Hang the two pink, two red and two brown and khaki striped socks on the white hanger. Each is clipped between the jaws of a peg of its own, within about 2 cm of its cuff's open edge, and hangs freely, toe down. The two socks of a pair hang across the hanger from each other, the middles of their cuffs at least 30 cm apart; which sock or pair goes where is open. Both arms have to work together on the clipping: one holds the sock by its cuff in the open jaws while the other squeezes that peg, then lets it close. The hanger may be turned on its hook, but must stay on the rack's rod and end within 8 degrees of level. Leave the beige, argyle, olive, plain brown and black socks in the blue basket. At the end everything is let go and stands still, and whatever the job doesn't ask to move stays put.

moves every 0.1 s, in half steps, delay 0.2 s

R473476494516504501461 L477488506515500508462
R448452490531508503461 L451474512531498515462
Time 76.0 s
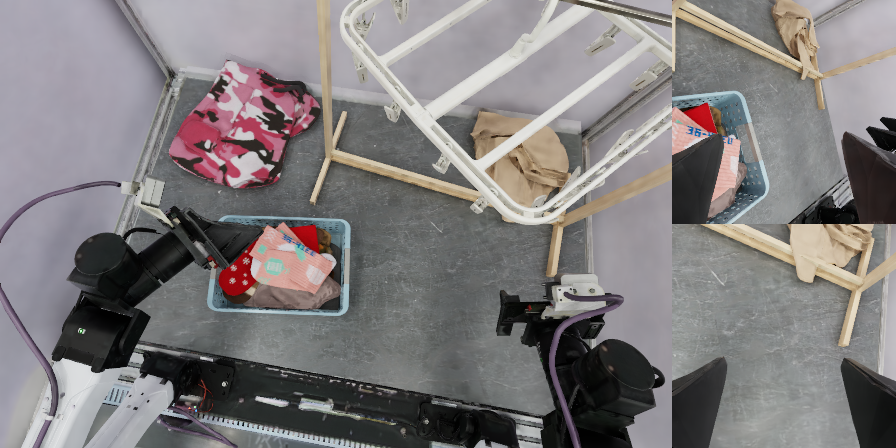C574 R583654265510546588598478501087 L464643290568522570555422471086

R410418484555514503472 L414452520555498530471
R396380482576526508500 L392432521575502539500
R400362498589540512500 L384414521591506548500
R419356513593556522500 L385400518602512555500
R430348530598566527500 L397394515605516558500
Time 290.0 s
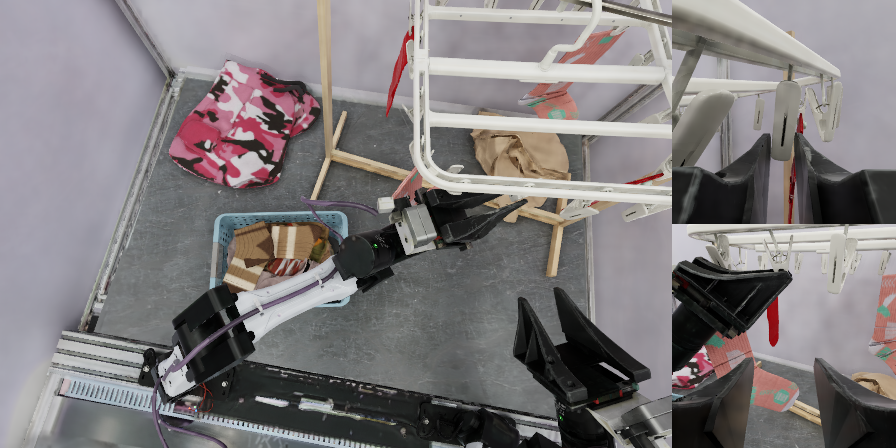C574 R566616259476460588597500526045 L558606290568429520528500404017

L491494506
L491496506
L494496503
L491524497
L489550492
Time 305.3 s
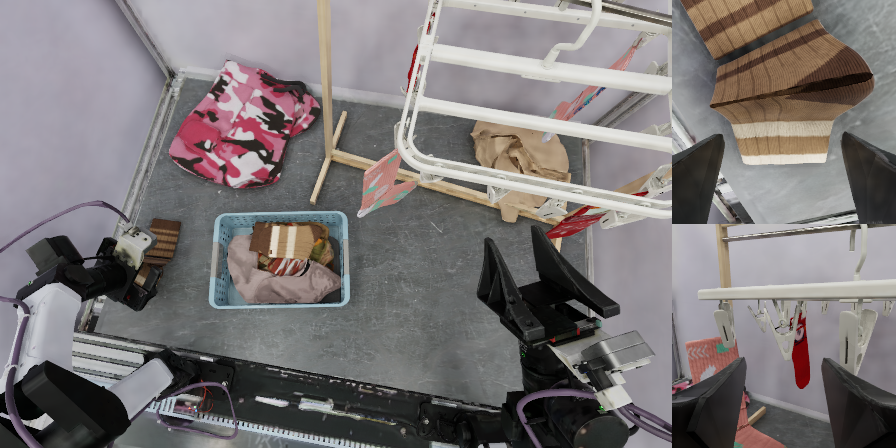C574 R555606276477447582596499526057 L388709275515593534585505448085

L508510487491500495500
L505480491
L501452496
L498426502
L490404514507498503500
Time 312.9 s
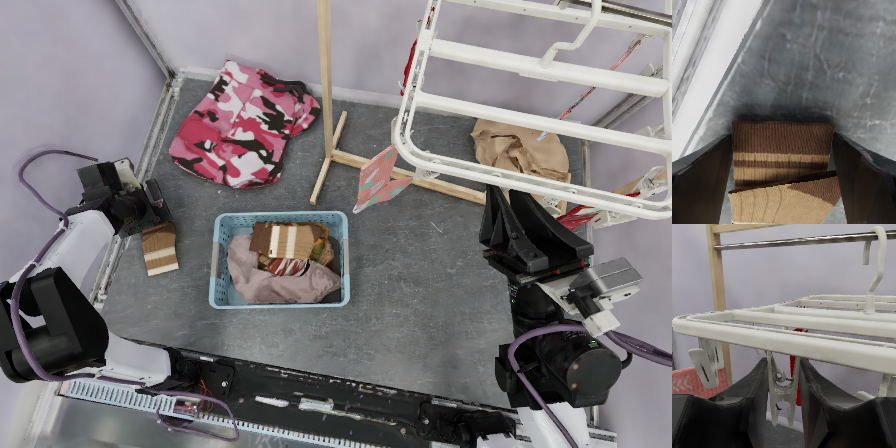C574 R551600292477448582596500527022 L388713312484592536592500539071

L501274530532500511490
L505264521532500511490
L512266512530500509490
L513274504528500510490
L516280497526500508490
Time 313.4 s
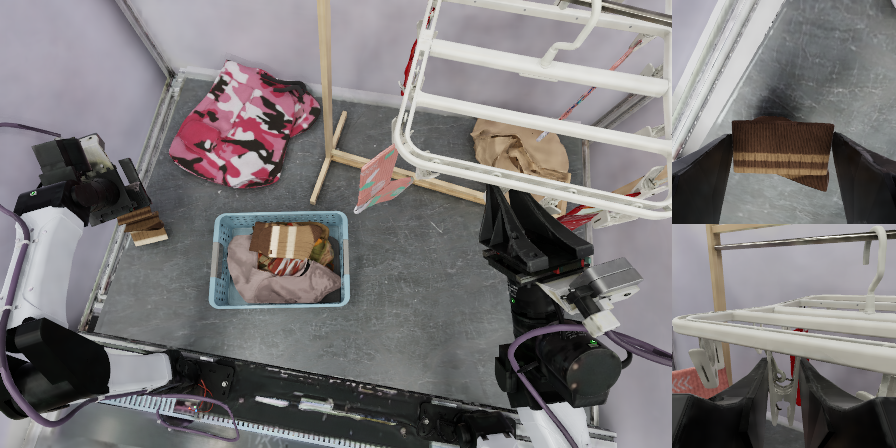C574 R551600292477448582596500527022 L387683314480587545592501539071

L517280491526500508490
L518278489526502508490
L528286483528504508490
L537304480523508506490
L587362460526524500490
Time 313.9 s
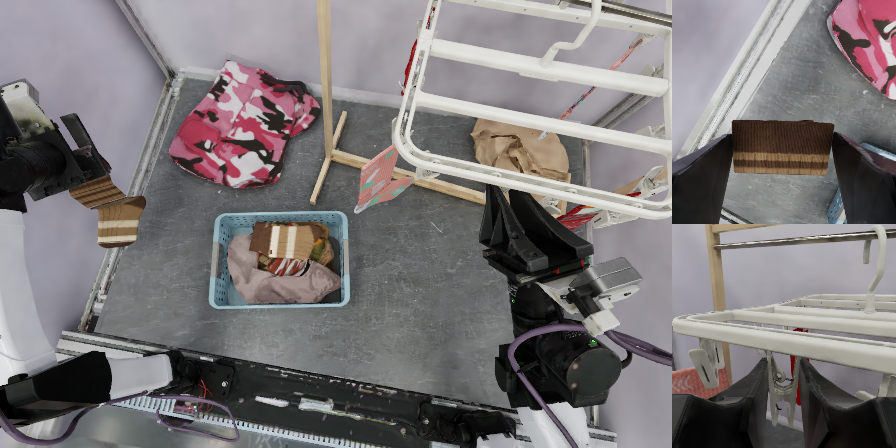C574 R551600292477448582596500527022 L388643316475577559592500539071

L630406441534538495490
L669454420537552492490
L684448422553560489490
L683428442573562486490
L683428456576564482490
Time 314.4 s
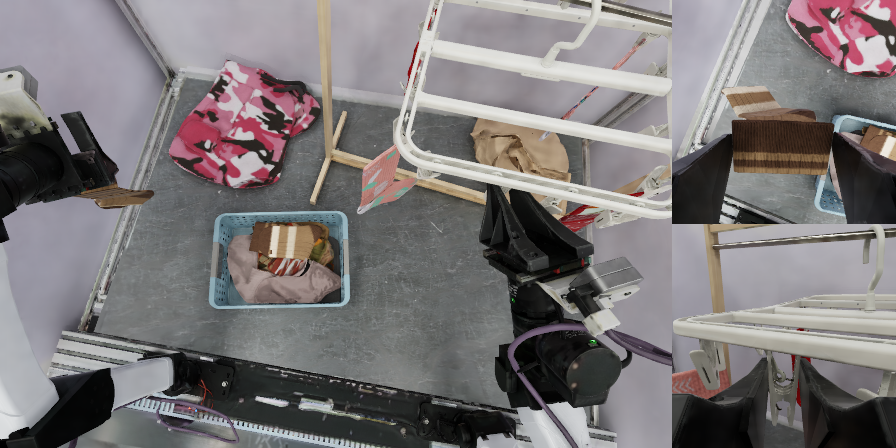C574 R551600292477448583596500527022 L407629306486572568598498522071

L683430467573562478490
L685430468571562476490
L683428467571558474490
L678424461571556472490
L672418458570552469490
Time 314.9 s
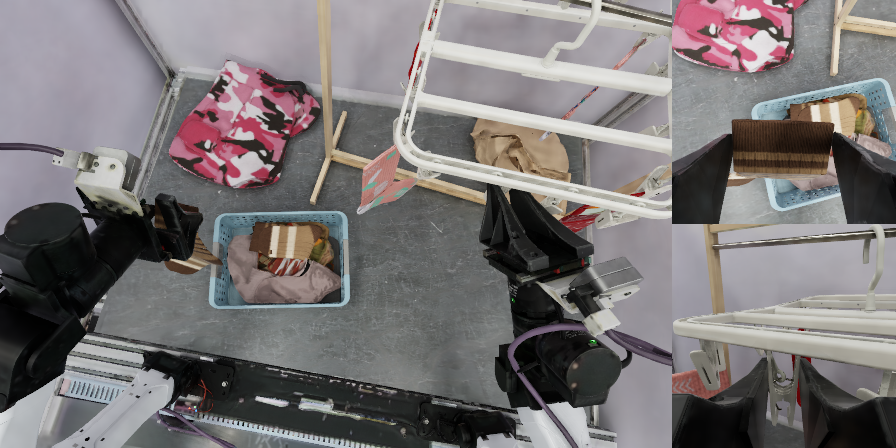C574 R551600292477448583596500527022 L443630291526551582596491475071

L670412459567550465490
L670408461569546461490
L672406462570544456490
L668402475570534446490
L662398484571526438490
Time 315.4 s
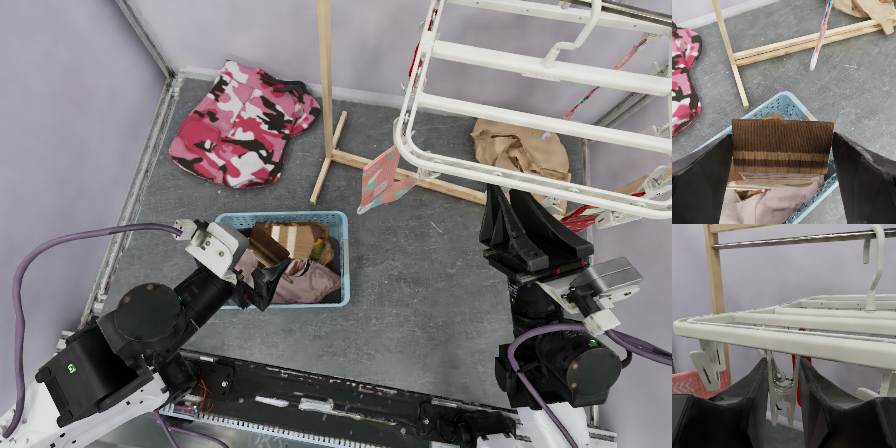C574 R551600292477448583596500527022 L479633279562527574577496437071

L655390495571518426490
L650378498571514414490
L650368500574512403490
L658368497577512397490
L655374504571520397490
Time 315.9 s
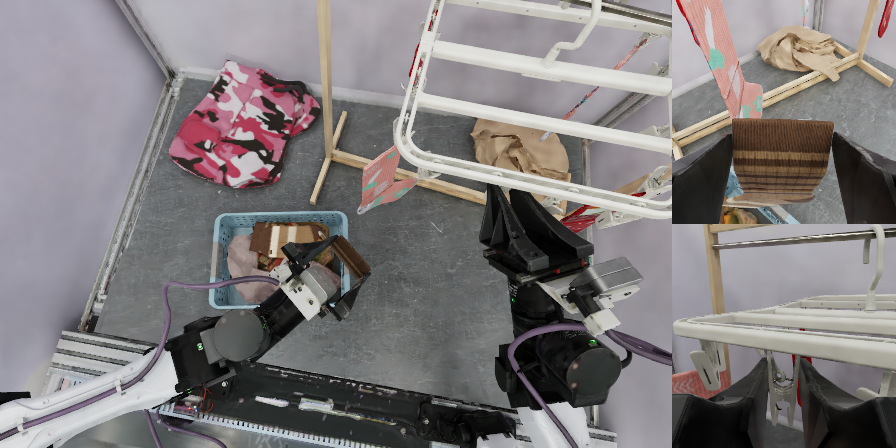C574 R551600292477448583596500527022 L509638277576497565565504424071

L650376512565530400490
L630358530554544408490
L600338541544556418490
L556326544534558434490
L536328535526560447490
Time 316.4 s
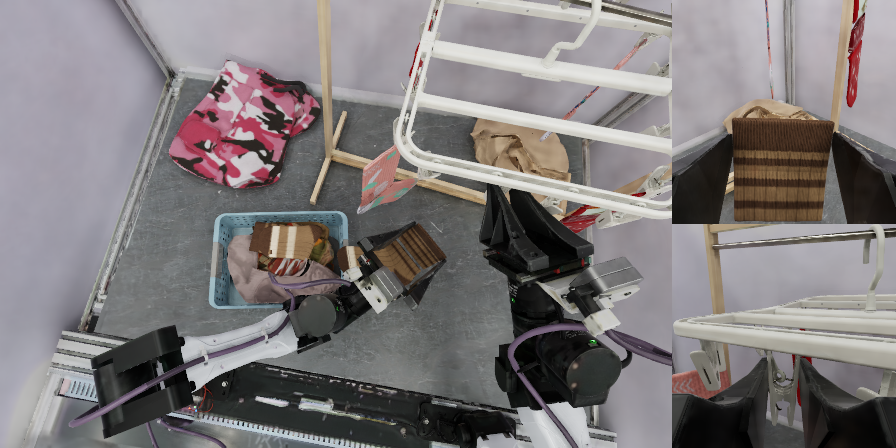C574 R551600292477448583596500527022 L540642285577463553557502418071

L542356507522556462490
L550402494517550477490
L535436480512538486490
L519446479511526490490
L501448480511516490490
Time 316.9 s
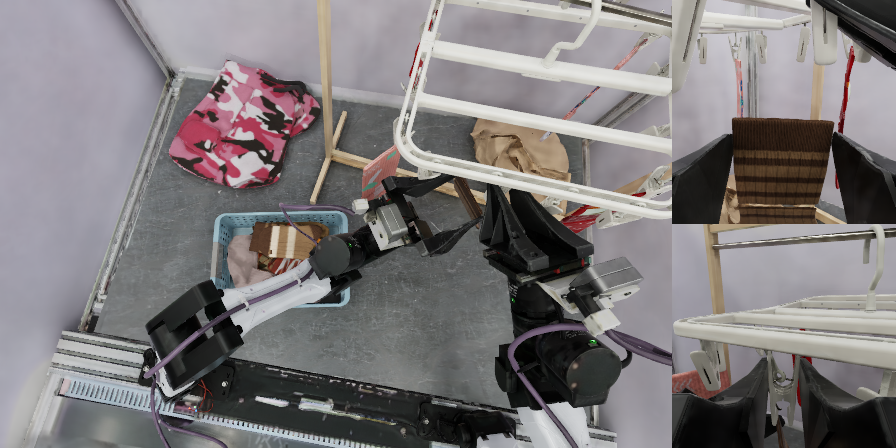C574 R551600292477448583596500527022 L550625296576442530535497407071

L494442485512510488490
L492440489512506488490
L491438491512506488490
L491444493510504488490
L491462493507502491490
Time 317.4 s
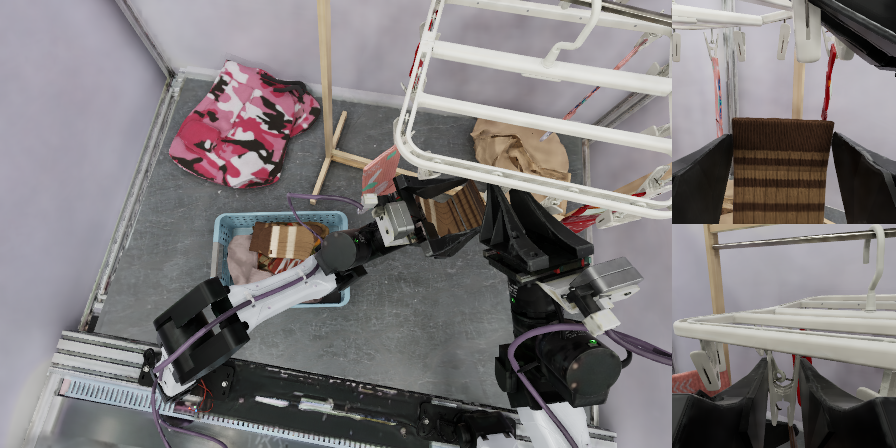C574 R551600292477448583596500527022 L553624294578442524528498404071

L493478495505502495490
L493486495
L495488497
L493488497
L496490499
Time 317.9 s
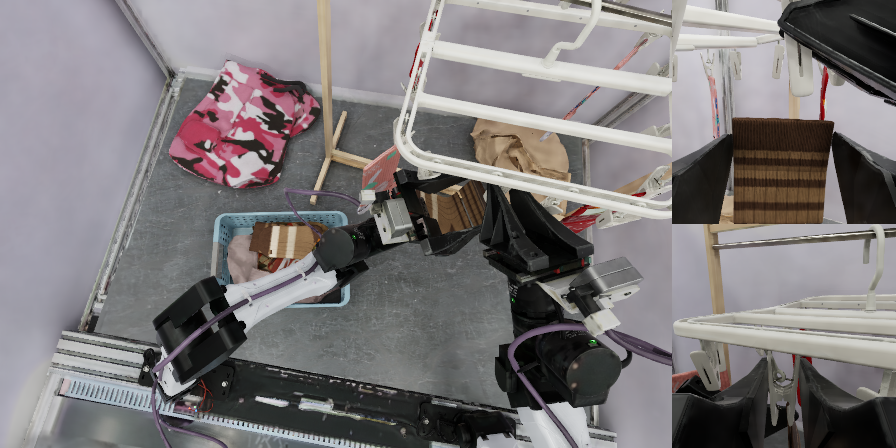C574 R551600292477448583596500527022 L552620294577439521526500403071

L496492499
L496492501
L498494500
L498494500
L498494500
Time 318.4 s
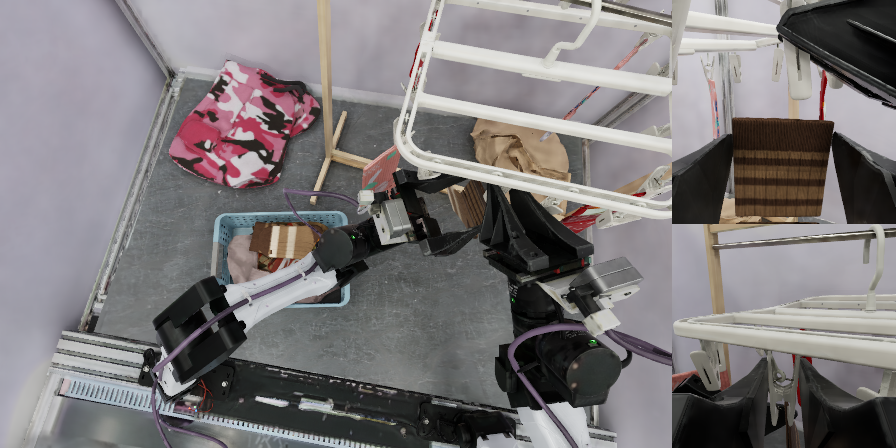C574 R551600292477448583596500527022 L552620293576438520526501403071

L498494500
L498494498
L498494498
L498494498
L498496498
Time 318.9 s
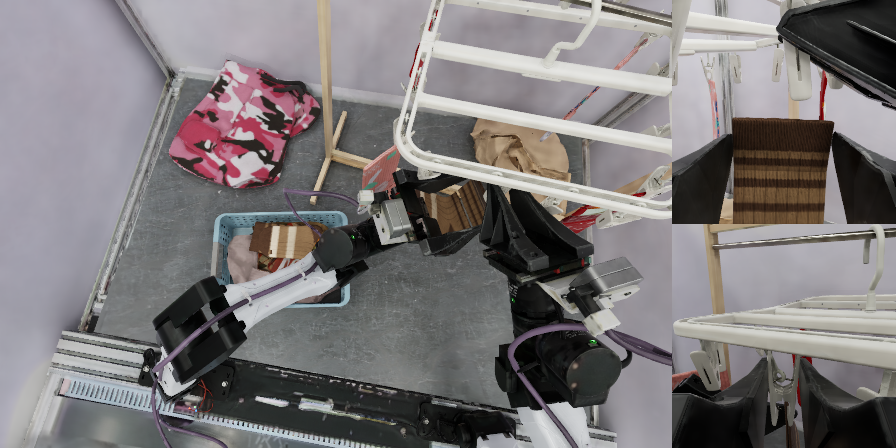C574 R551600292477448583596500527022 L552619293576438520526501403071

L498496498
L498496498
hold
hold
hold
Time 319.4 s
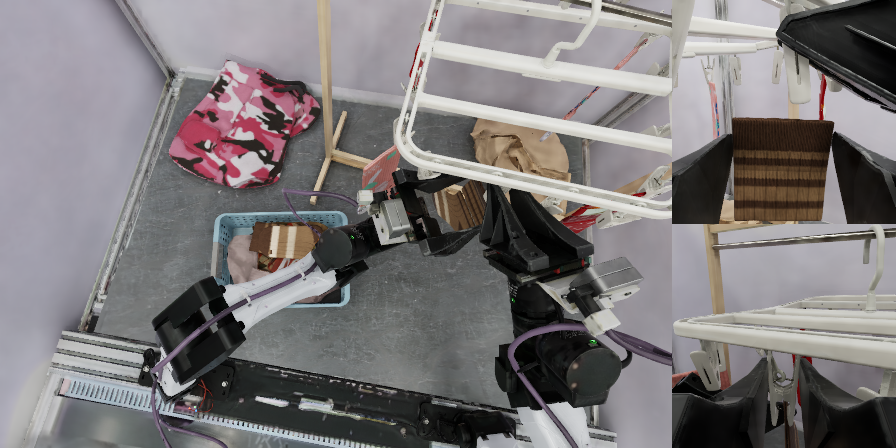C574 R551600292477448582596500527022 L552619293576438520526501403071

hold
hold
hold
L496494501
L492488501
L492490503
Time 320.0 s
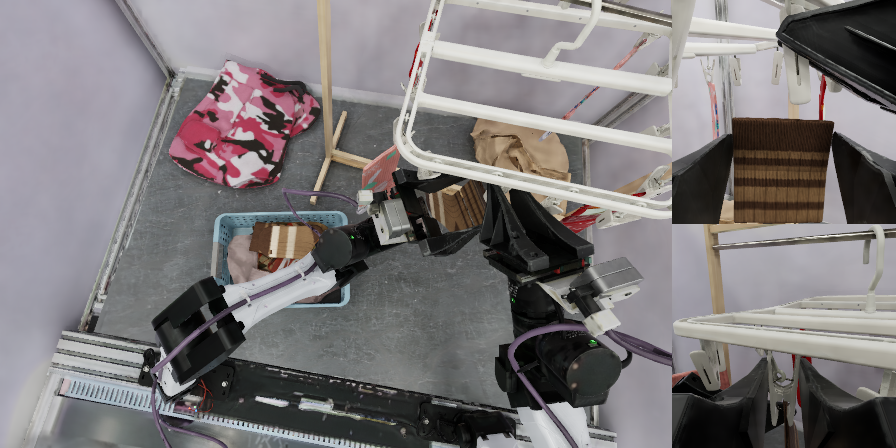C574 R551600292477448582596500527022 L552619293576438520526501403071

L494492501
R500504502 L498494500
R500504502 L500492498
R500504502 L502490498
R500504502 L502486498
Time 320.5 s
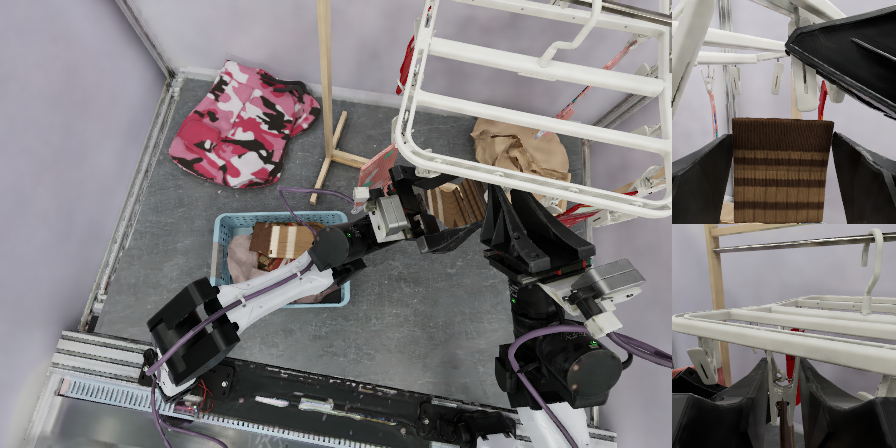C574 R551599292477447582596500527022 L550617294576438520527501404071

R500504502 L502482498
R500504502 L500476498
R498504502 L502474498
L504480499
L506488499
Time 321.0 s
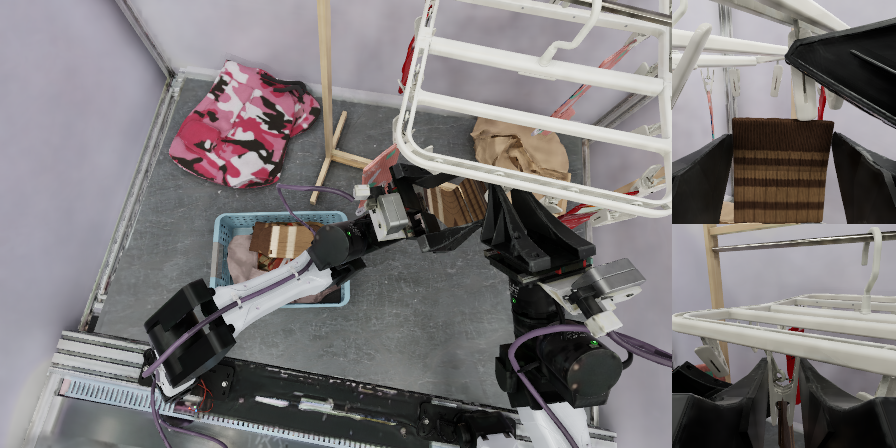C574 R551600292478448582596500526022 L550615294576438521527501404071

L504492499
L504494499
L504498499
L506502499
L506504499
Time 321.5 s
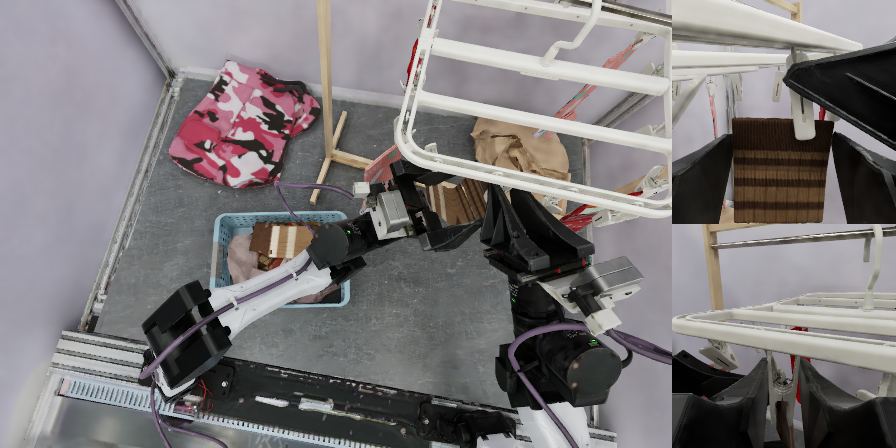C574 R551600292478448583596500526022 L550612294575437520527501404071

L506504501
L506506501
L506506499
L504508499
L504508499
